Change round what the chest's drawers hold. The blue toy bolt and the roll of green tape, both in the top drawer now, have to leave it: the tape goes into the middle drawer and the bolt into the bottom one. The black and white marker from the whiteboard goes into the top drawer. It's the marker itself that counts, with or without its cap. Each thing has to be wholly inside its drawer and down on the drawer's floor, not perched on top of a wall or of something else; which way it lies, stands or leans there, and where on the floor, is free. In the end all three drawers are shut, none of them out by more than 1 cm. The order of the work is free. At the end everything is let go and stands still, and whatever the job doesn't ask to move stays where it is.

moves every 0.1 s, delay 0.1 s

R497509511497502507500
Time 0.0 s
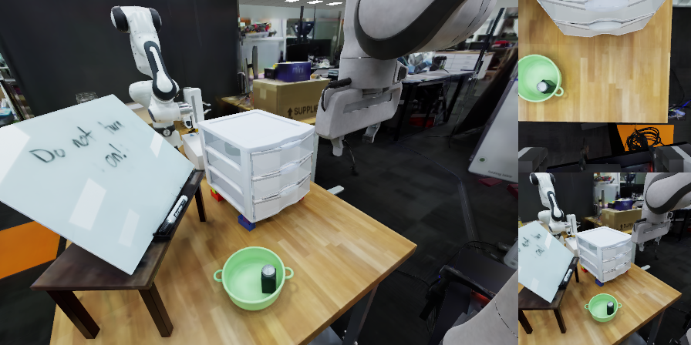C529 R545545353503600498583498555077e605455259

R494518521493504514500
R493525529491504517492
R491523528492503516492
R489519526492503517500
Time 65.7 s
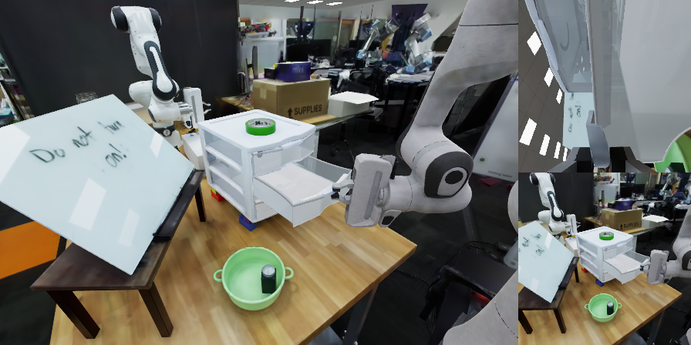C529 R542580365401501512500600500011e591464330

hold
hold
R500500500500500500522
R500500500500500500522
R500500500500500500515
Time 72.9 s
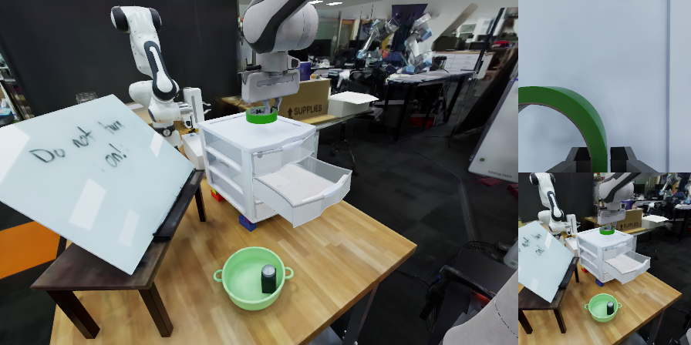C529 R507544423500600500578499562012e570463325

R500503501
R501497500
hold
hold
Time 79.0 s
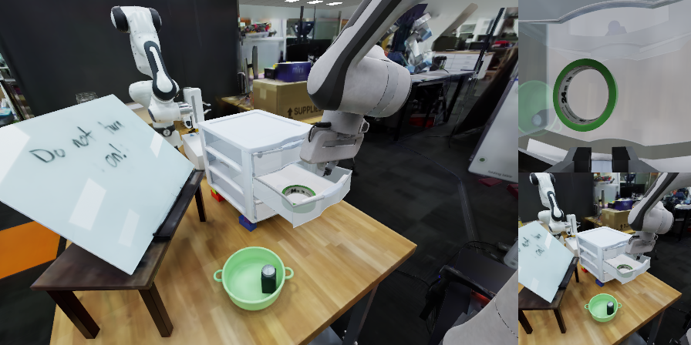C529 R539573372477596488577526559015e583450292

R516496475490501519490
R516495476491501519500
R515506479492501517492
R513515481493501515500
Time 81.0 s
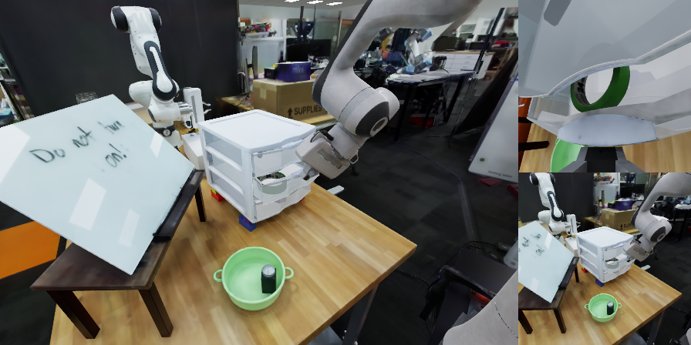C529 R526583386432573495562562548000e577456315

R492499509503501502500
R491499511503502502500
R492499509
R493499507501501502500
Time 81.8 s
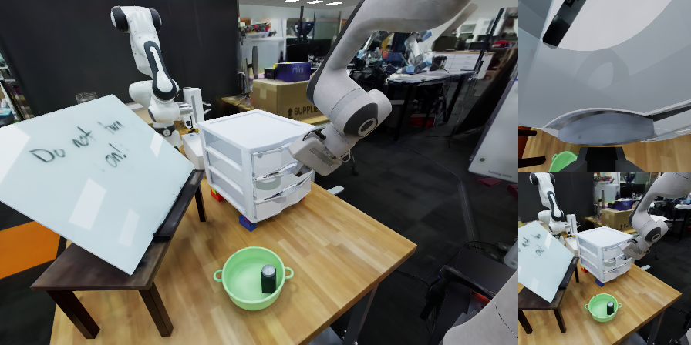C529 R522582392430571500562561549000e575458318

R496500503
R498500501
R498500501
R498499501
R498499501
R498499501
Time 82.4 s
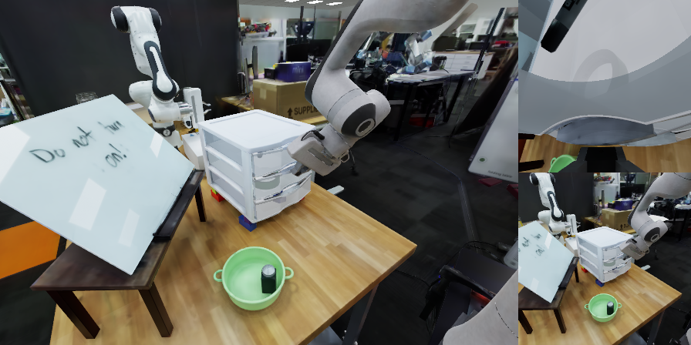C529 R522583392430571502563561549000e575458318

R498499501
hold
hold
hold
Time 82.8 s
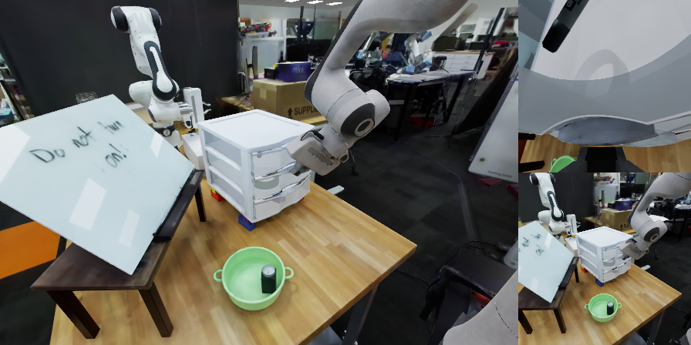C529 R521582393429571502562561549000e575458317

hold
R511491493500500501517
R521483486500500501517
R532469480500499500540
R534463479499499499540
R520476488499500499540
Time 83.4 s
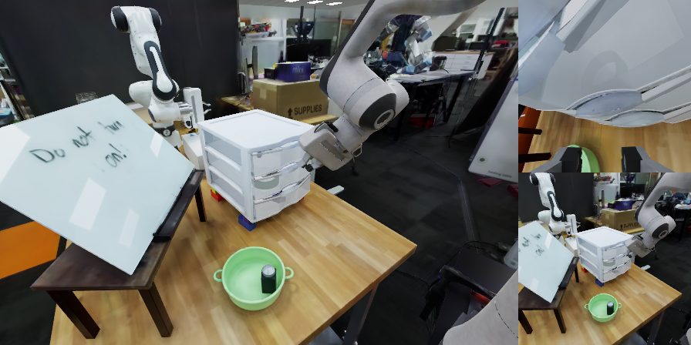C529 R529574388428570502562561549039e580454309

R508494493499500499528
R499507497499499499512
R500503499500500499506
hold
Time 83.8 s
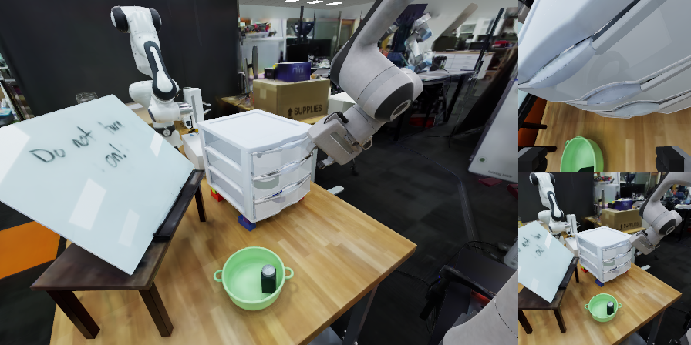C529 R532570386429570501562561549078e583452303

R502501498
R501501498
hold
hold
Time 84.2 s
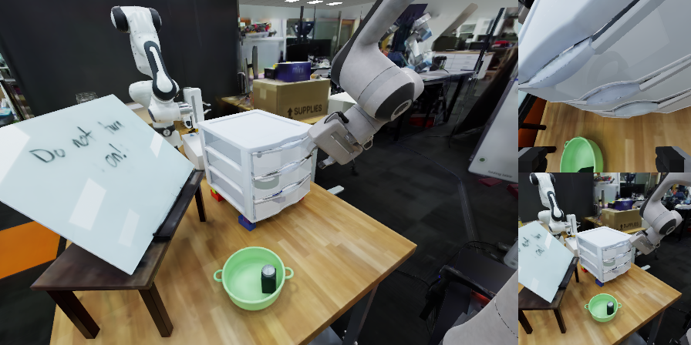C529 R533570386429570502562561549078e583452302

hold
hold
hold
hold
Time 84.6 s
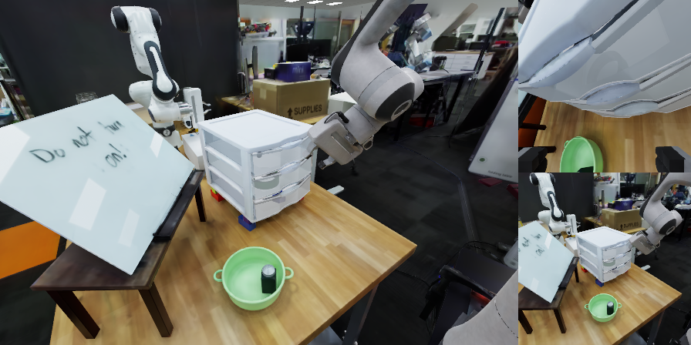C529 R533570386429571502562561549078e583452302

hold
hold
hold
hold
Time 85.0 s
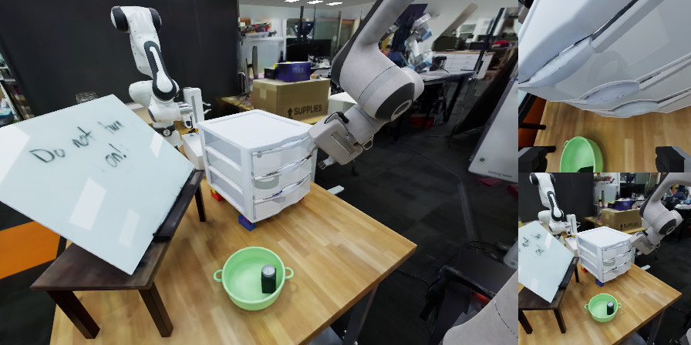C529 R533570386429571502562561549078e583452302

hold
hold
hold
hold
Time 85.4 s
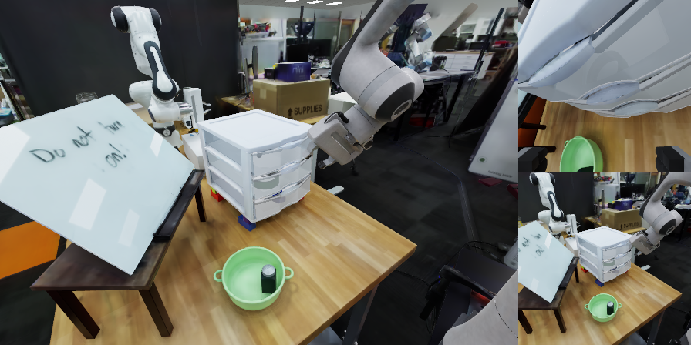C529 R533570386429571502562561549078e583452302

done
